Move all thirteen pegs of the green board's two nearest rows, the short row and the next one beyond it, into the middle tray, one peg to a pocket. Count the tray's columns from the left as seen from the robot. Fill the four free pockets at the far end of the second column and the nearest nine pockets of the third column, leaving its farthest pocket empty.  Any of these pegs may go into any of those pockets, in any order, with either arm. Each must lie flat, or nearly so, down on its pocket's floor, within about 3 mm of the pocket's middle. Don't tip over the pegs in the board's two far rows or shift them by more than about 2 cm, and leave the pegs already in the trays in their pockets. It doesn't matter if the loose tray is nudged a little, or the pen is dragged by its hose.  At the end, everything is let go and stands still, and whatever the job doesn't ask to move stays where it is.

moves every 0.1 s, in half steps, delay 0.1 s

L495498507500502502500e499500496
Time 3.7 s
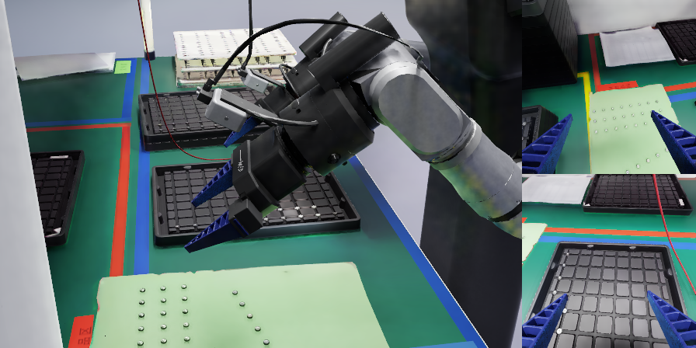C526 R486626538421557477473502596104e604582567 L480597423418557499498500600104e587591429

L483494527499508504500e495496485
L467492555499516506500e488492469
L457492583497526507500e480488455
L459502606497532507500e478482445
L471518621497534506500e475476438
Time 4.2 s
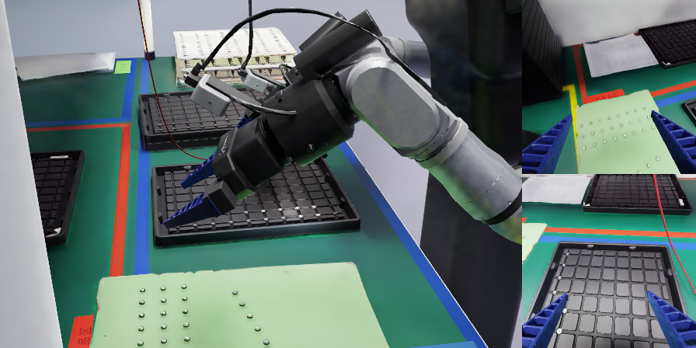C526 R486626538421557477473502596104e604582567 L473595436416553509512502599104e584589422

L486540624496536501500e474470432
L506562615494538497500e473464430
L528586595494536491500e475458430
L546604570495530485500e476454432
L557614542494524480500e480450437
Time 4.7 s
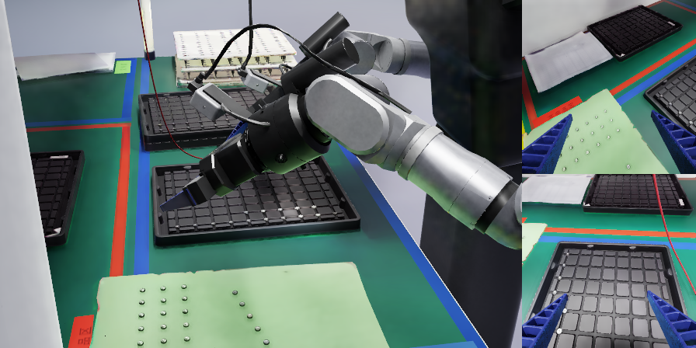C526 R486626538421557477473502596104e604582567 L473609463423555533542504591104e578581405

L563614512492520480500e482450444
L563604490492514480500e489454453
L558588475493508482500e491460462
L544566474494506487500e495468473
L526540481496504491500e497482485
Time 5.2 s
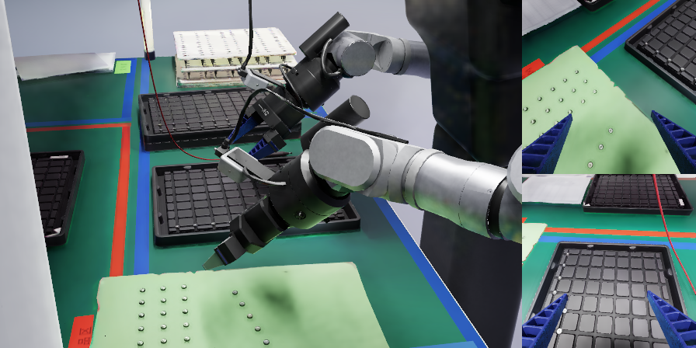C526 R486626538421557477473502596104e604582567 L489636463439569539554500584104e575569393

L510514492e497492493
hold
hold
hold
hold
R499488516 L500508498500498500460
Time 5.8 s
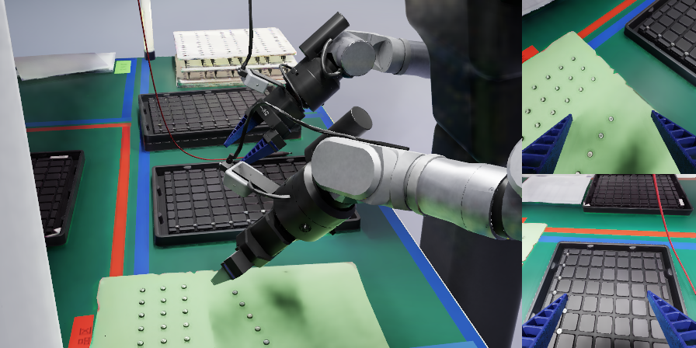C526 R486626538421557477473502596104e604582569 L490638462441571539555500584104e575568391

R498474532 L500514498500498500460
R496460550e491480569 L502518500500500500460
R495456556e491472580 L502516500500500500460
R496458554 L504516501500500500463
R496456554 L504514501500500500479
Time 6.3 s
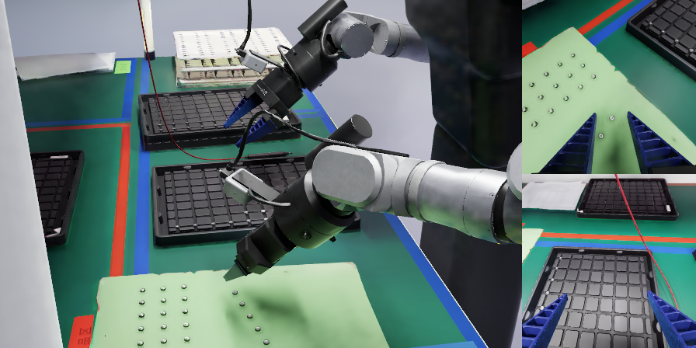C526 R486617549421557476473502596104e602577581 L490641462440570538554500584027e575569392

R497454558 L502516498500500500494
R497458556 L502514498
R497458556 L504514501
R497456558 L504514503
R495458556 L502514500
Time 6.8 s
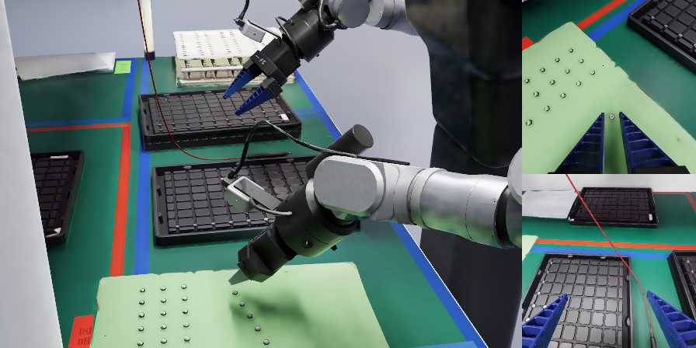C526 R485608561422557476473503596104e602570593 L491643462440570538554500584022e576570393

R496460554 L502514498
R496464550 L502514500
R498468544 L502512500
R497476534 L502510500
R497484524 L502508500
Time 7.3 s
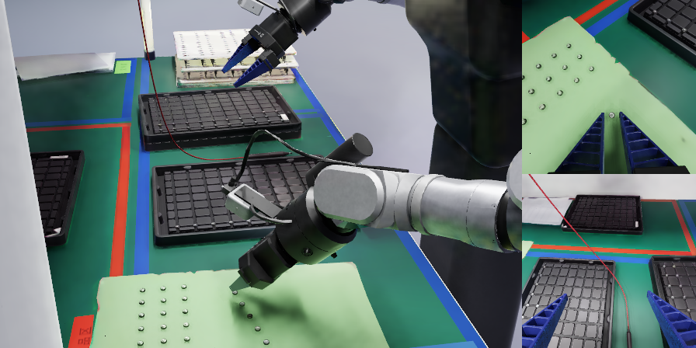C526 R484598573421557476473502596104e602560602 L491646462440570538554500584022e576571394

R500488520 L502508500
R501488518 L502506500
R499490518 L502506502
R499492516 L502506502
R500492512 L502506500
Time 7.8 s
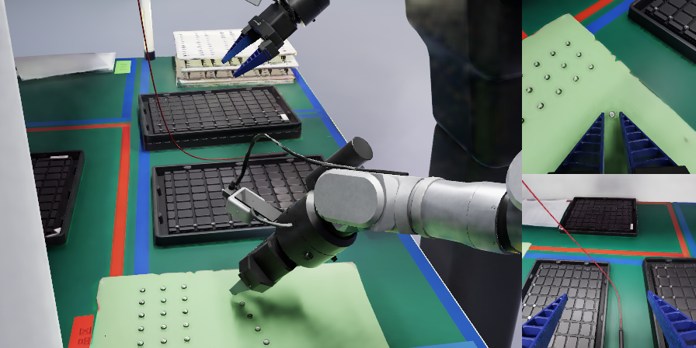C526 R484595577421557477473502596104e602557604 L491648462440570538554500584022e577571394

R500492512 L502506500
R500494510 L502506502
R501498506 L502508502
R500500502 L502510500
L502508500
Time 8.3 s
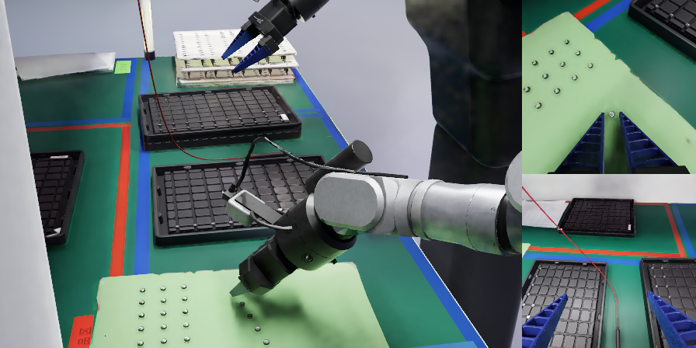C526 R484594578421557477473502596104e602555605 L491649462440570538554500584022e577572395

L502504500
hold
hold
L500502502500500500478
L500502502500500500478
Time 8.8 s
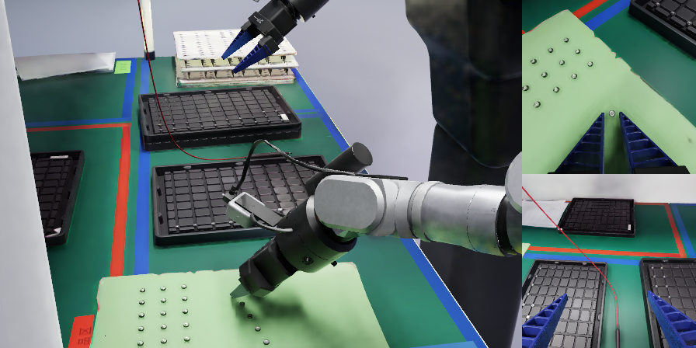C526 R484594578421557477473502596104e602555605 L491649462440570538554500584009e577572395

L500500500500500500491
L500500500500500500493
L500500500500500500493
L500500500500500500493
L502494500
L502488502
L508478514500504500493
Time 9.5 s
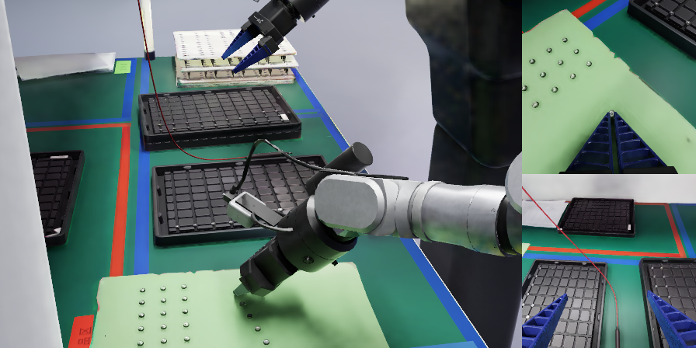C526 R484594578421557477473502596104e602555605 L492649462440570538554500584007e577572395

L512472525
L522472543500510500493
L530476555500514500493
L533480561500516500493
L533482563502516500493
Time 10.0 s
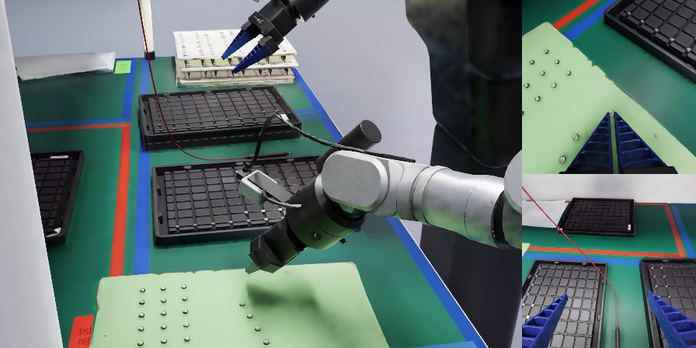C526 R484594578421557477473502596104e602555605 L497644471444571542560500580007e576572395

L533484563502518500493
L533486561500520500493
L535488564500520500493
L535490564502520500493
L535492564502522500493
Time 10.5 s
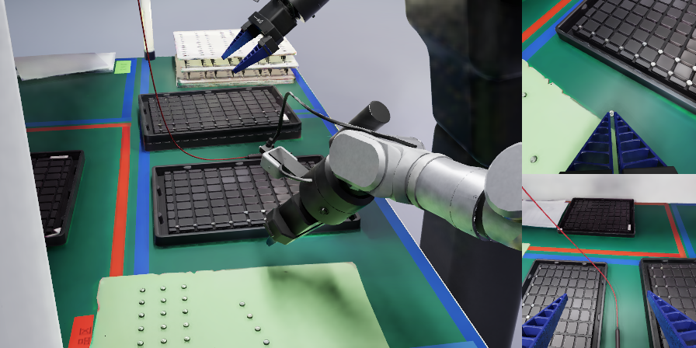C526 R484594578421557477473502596104e602555605 L506641488452571552574500567007e572574398

L535494562500522500493
L535494564500522500493
L535494562500522500493
L535496560500522500493
L535500560500522500493
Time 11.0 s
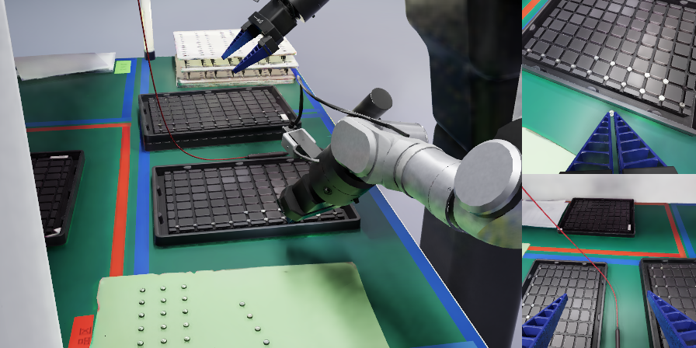C526 R484594578421557477473502596104e602555605 L515640503463570561586500551007e567576404

L533502559500520500493
L534502557500518498493
L536502558500518498493
L534504557498518500493
L534506557498516500493
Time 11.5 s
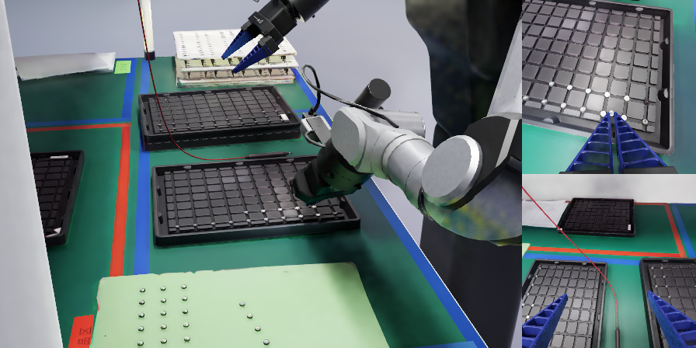C526 R484594578421557477473502596104e602555605 L523640517474570566593500537007e562578411

L529506550500512500493
L520504532500508500493
L515506525498506500493
L513506527498506500493
L513506525
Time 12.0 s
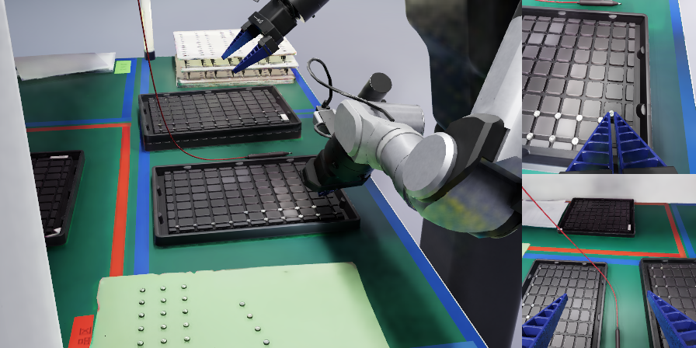C526 R484594578421557477473502596104e602555605 L530641529480570568596499528007e559581419

L509506516500504502493
L510506512
L506506511
L506506511
L506506509
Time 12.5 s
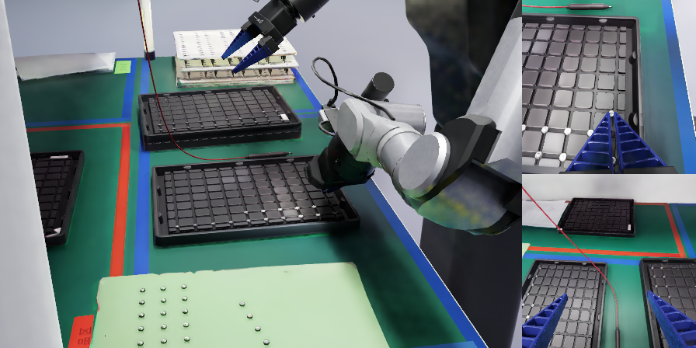C526 R484594578421557477473502596104e602555605 L532642532481570569596501526007e559582422

L505510505
L502512500
L500510500
L502504502
hold
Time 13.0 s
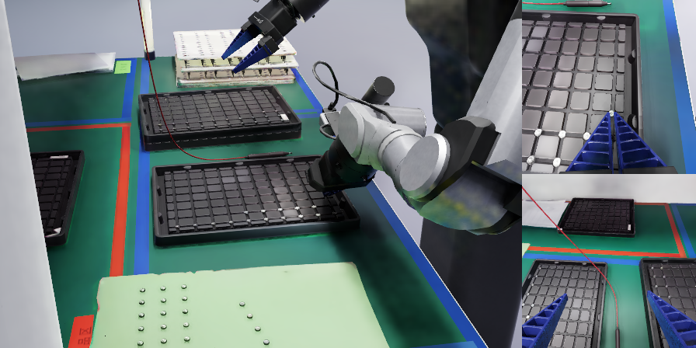C526 R484594578421557477473502596104e602555605 L532644533481570568596500527007e559583423

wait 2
L500506500
L500510500
L502510500500500498506
L502506500
hold
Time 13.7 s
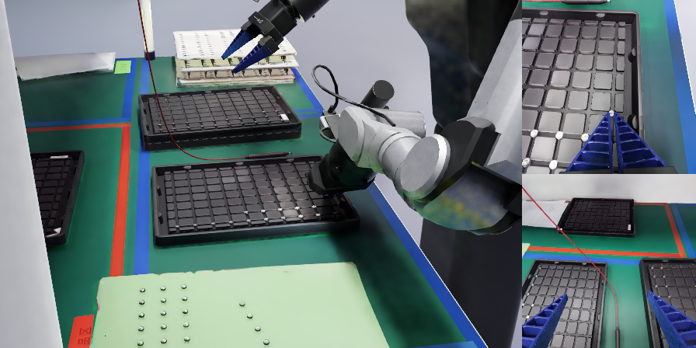C526 R484594578421557477473502596104e602555605 L533646533481570569596500527008e560583424

hold
hold
hold
L500500500500500500514
L500500500500500500505
hold
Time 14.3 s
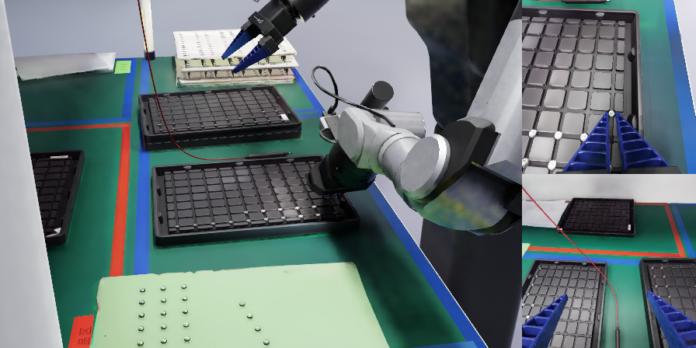C526 R484594578421557477473502596104e602555605 L533646533481570569596499527016e560583424

hold
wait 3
L498494500
L498490498
L491482484500496502500
L482480468500494502500
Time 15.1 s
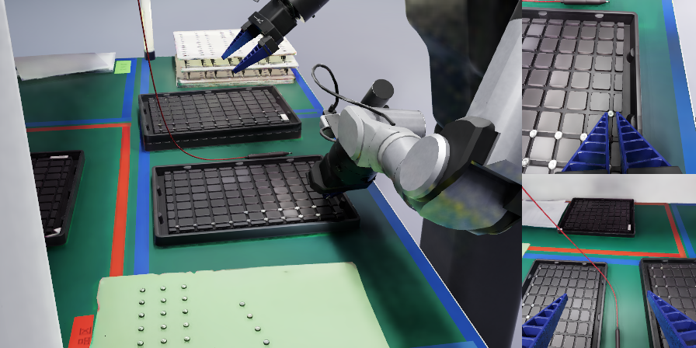C526 R484594578421557477473502596104e602555605 L532644532481570568596500527013e560582422

L475482452500490500508
L472484444500486500508
L471488441500484500505
L471490441500484500500
L467492441500482500500
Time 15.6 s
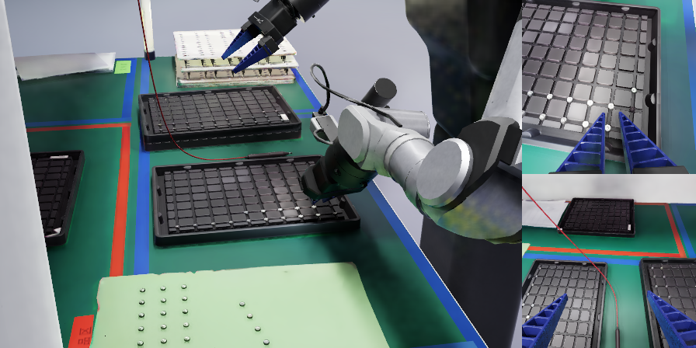C526 R484594578421557477473502596104e602555605 L526641518473571565592500538020e563580412

L469492441502482500500
L469492441502480500500
L469494439500478500500
L471496441500478500500
L469498439500478500500
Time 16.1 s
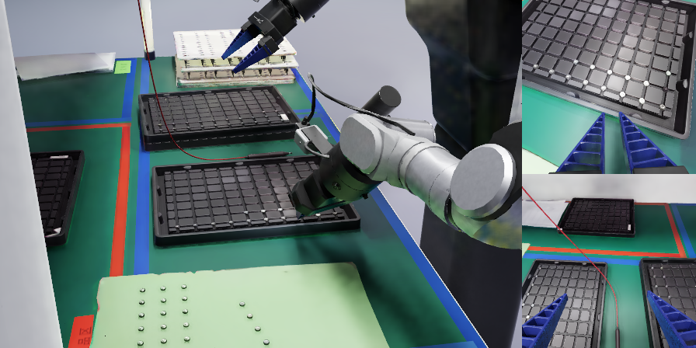C526 R484594578421557477473502596104e602555605 L518640503462571560584500554020e570577404

L469498439500478500500
L469496439500478502500
L469498439500478502500
L469500439500478500500
L469500439502478500500
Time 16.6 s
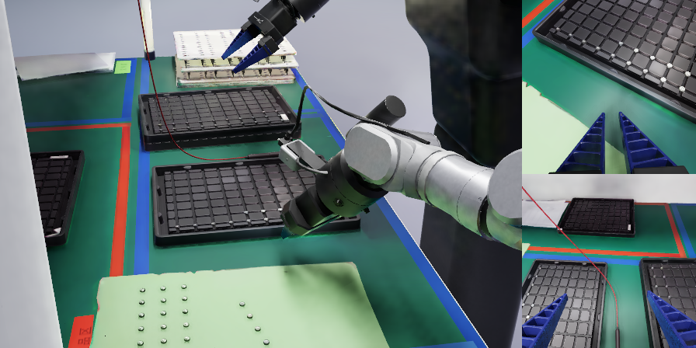C526 R484594578421557477473502596104e602555605 L511641489452571552573500568020e576575399

L469500439502478500500
L470504435500478500500
L468506435498480502500
L470508435498482500500
L469510437500482500500
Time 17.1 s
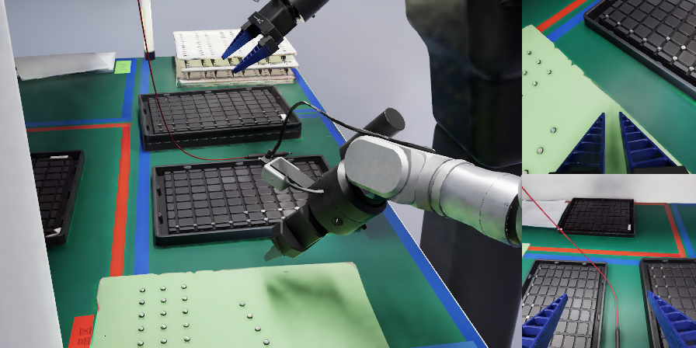C526 R484594578421557477473502596104e602555605 L503642472443571542559500581020e581573395

L469512437500484500500
L473514442498486500500
L481508460498490500500
L486508469500492500500
L485510471502494500500
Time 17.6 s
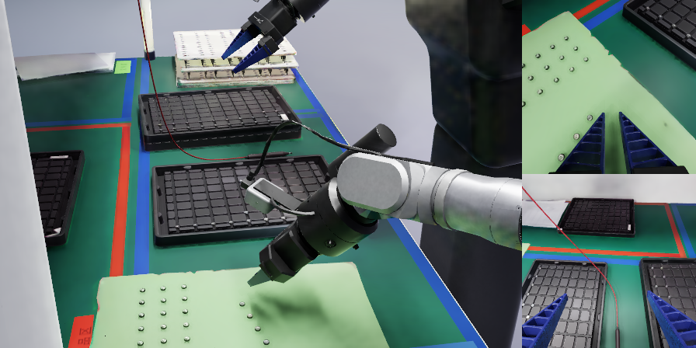C526 R484594578421557477473502596104e602555605 L497644461439571536551500586020e582571393

L488512469
L490510476498496500500
L491508482
L492508488
L492506490
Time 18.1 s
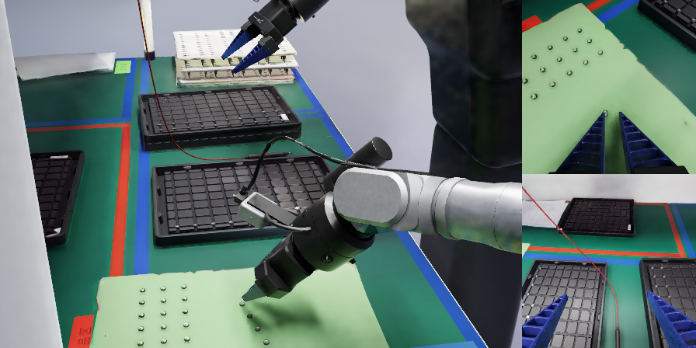C526 R484594578421557477473502596104e602555605 L495647456438571534548500588020e582570392

L494506491
L497508495
L499512496
L498510500
L498504500
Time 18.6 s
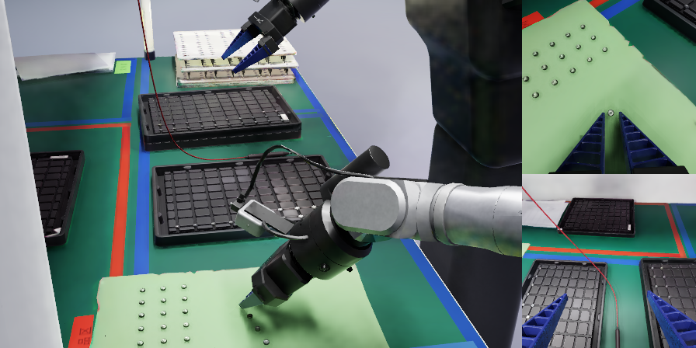C526 R484594578421557477473502596104e602555605 L494649455438571534548500588020e582571392

hold
hold
hold
L498498500500500502480
L500498500500500502480
L500500500502500500491
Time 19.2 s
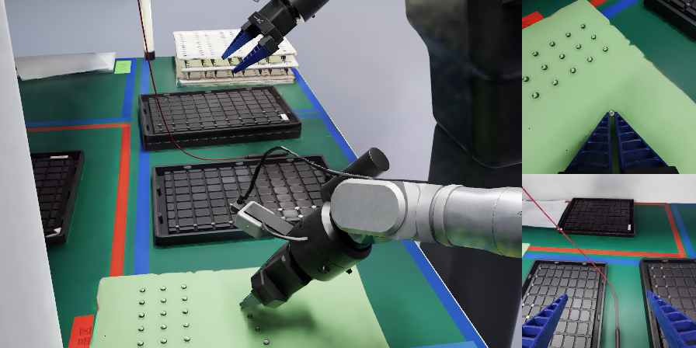C526 R484594578421557477473502596104e602555605 L494650454438571534548500588007e582571392

L500500500502500500493
L501502496500500500493
L500500498498500500493
L500494500
L500488502
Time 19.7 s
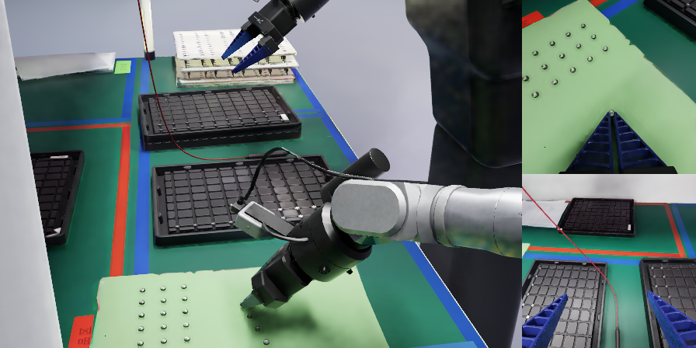C526 R484594578421557477473502596104e602555605 L495649454438571534548500588007e582571392

L505478515502502500493
L509474528502504500493
L517474548502510500493
L523476559500514500493
L525478570500516500493
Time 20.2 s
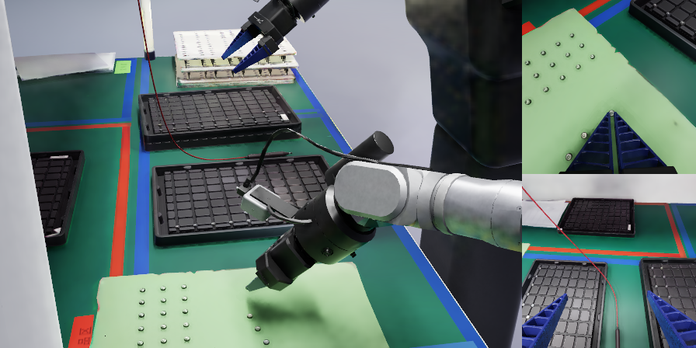C526 R484594578421557477473502596104e602555605 L498644462440571537553500585007e581571393

L523482570502518500493
L525486570502520500493
L526490568500520500493
L527490570502520500493
L527492568502522500493
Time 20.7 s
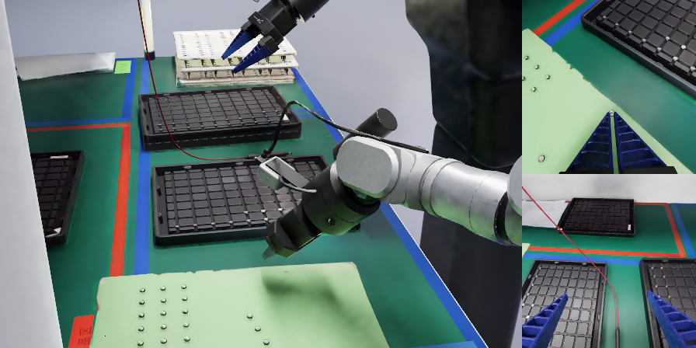C526 R484594578421557477473502596104e602555605 L503641477446571546565500576007e577573395

L527494568500522500493
L526494568500522500493
L527494570502524498493
L528496567500524498493
L526498566500522500493
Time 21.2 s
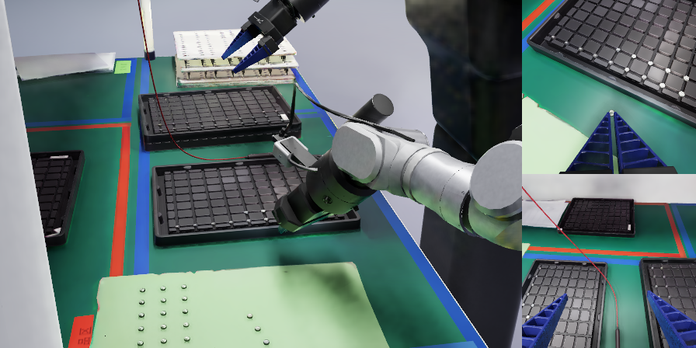C526 R484594578421557477473502596104e602555605 L510640495457571556579500561007e570575400

L526500566500522500493
L526504564500522500493
L524504564500520500493
L526504564500520500493
L526504564500518500493
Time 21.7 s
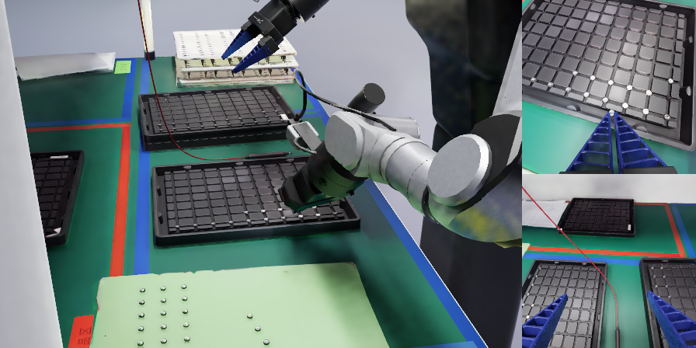C526 R484594578421557477473502596104e602555605 L517640511468570564589500545007e562577408

L527506562500516500493
L523508558500514500493
L515506538498510500493
L513506529498506498493
L513508529500504500493
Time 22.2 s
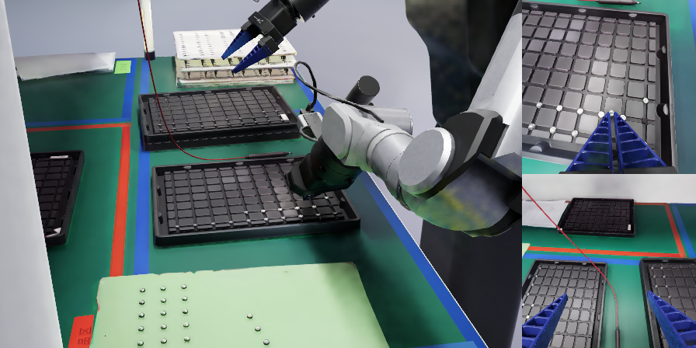C526 R484594578421557477473502596104e602555605 L522641525476570567594500534007e557579418

L513508527500504500493
L510508520
L507506516
L506508511
L506508509
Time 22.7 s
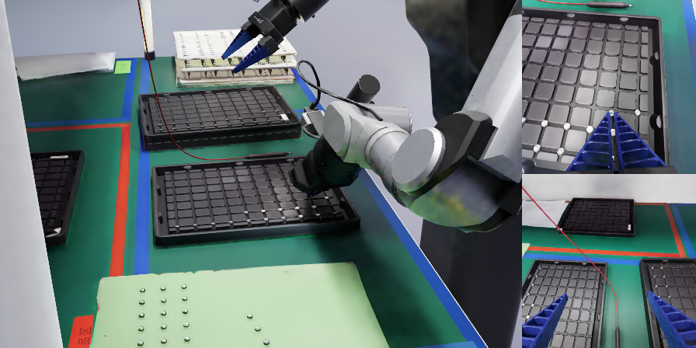C526 R484594578421557477473502596104e602555605 L524643530477570567595500532007e556581422

L506508511
L504510509
L504512503
L502510500
L502504502
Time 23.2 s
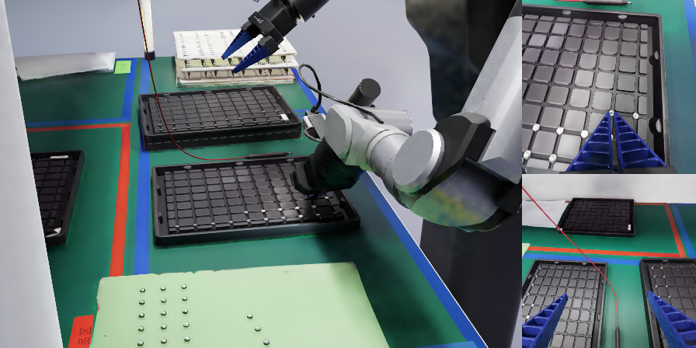C526 R484594578421557477473502596104e602555605 L525645531477571567595500532007e557582424

hold
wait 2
L502504502500502500506
L500506500
hold
hold
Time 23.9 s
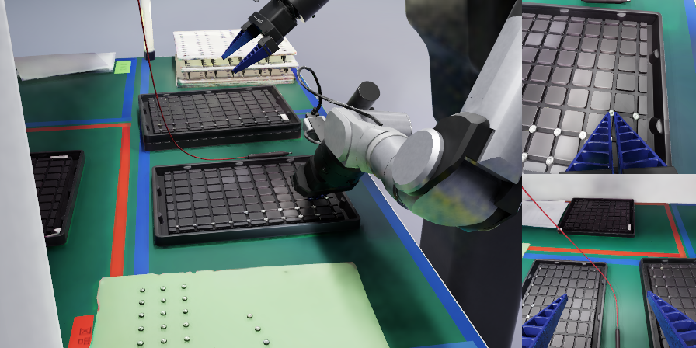C526 R484594578421557477473502596104e602555605 L525646532478570567595500531008e557582424

hold
hold
L500500500500500500514
L500500500500500500505
hold
hold
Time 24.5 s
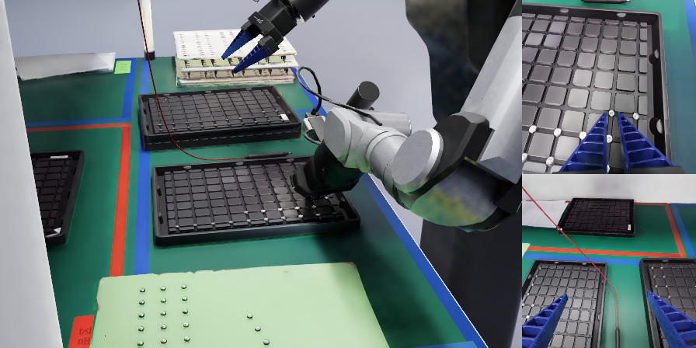C526 R484594578421557477473502596104e602555605 L525646532478570567595500531013e557582424

hold
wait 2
L498494498
L498488498
L493482482500498500500
L488480469500494500500
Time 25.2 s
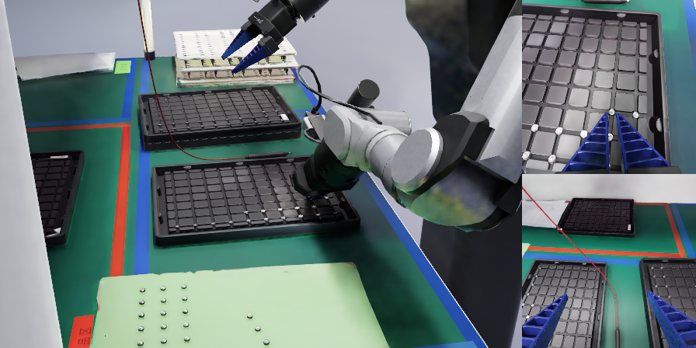C526 R484594578421557477473502596104e602555605 L525644530478571567595500531013e557581422

L483482452500490500508
L482484444502488500508
L480488437500484500505
L479488439502482500500
L479490439502482500500
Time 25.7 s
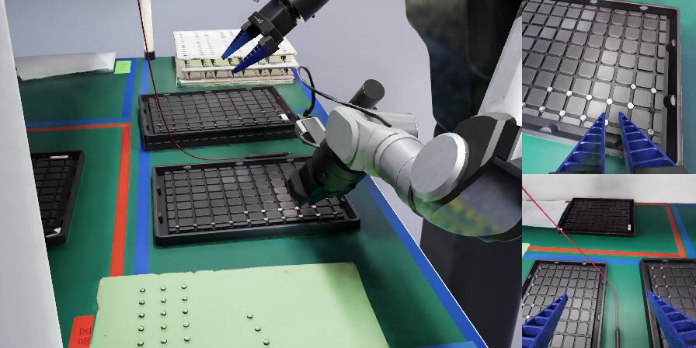C526 R484594578421557477473502596104e602555605 L519641516470571564591500542020e561578412

L480494437500480500500
L479492439500480500500
L480494437502478498500
L478496435502478500500
L480498437500478500500
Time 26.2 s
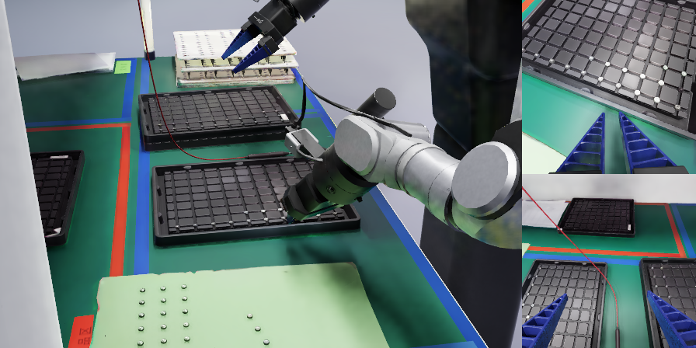C526 R484594578421557477473502596104e602555605 L514640500460571558582500557020e569576403

L480498437500476500500
L478498435500476500500
L480500435500476500500
L478498437500476500500
L480500437502478500500
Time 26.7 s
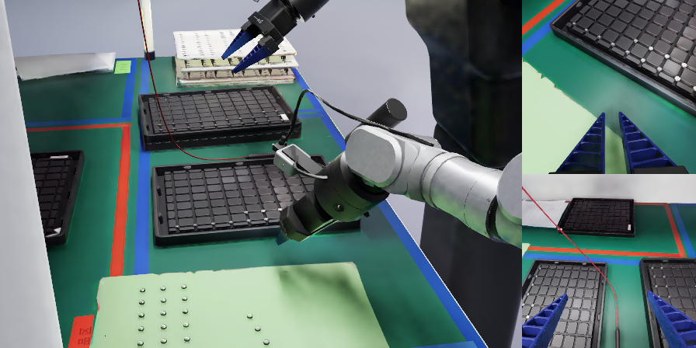C526 R484594578421557477473502596104e602555605 L508641482448571547567500574020e578574397

L478502435500478500500
L480506433500478500500
L478506433500480500500
L479508431500480500500
L478508433500480500500
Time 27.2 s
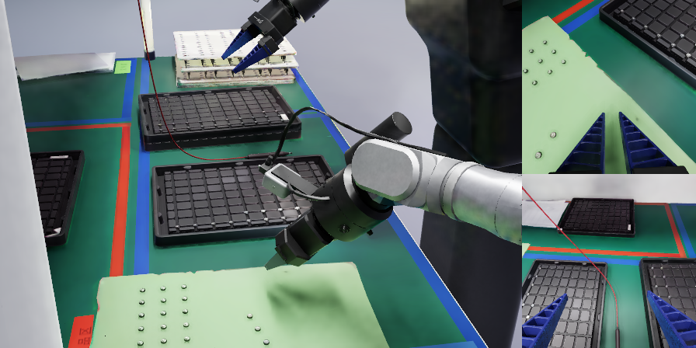C526 R484594578421557477473502596104e602555605 L504642468441570539554499584020e584572393

L480512435498484500500
L481512439498488500500
L488510459500490500500
L490512468500492500500
L491512472
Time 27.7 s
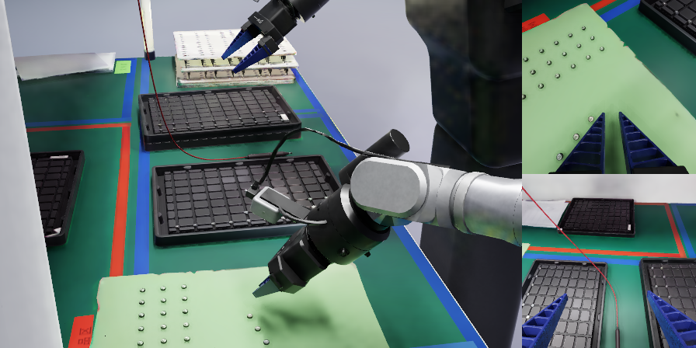C526 R484594578421557477473502596104e602555605 L499644454437571531544500590020e587570391

L492510470500494500500
L492508476
L495510483
L497510485
L498510487
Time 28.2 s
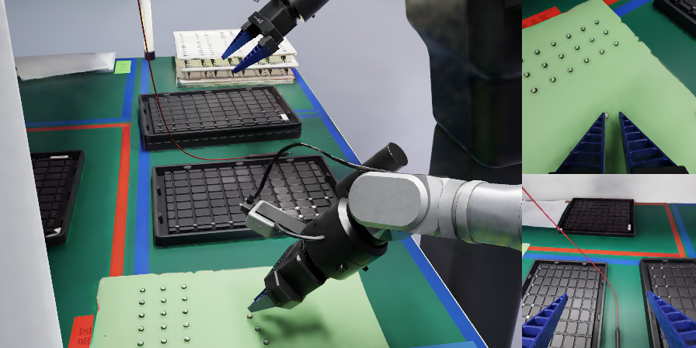C526 R484594578421557477473502596104e602555605 L498647449436570530542500591020e588569390

L498508491
L499510494
L498512498
L500510500
hold
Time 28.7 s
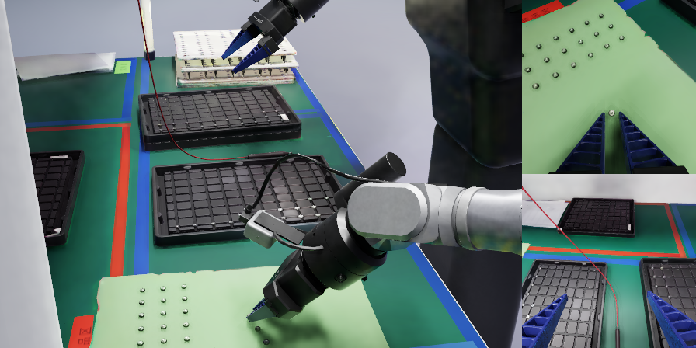C526 R484594578421557477473502596104e602555605 L497649447436571529541500591020e587569390

hold
hold
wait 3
L500500500500500500480
L500500500500500500480
L500500500500500500491
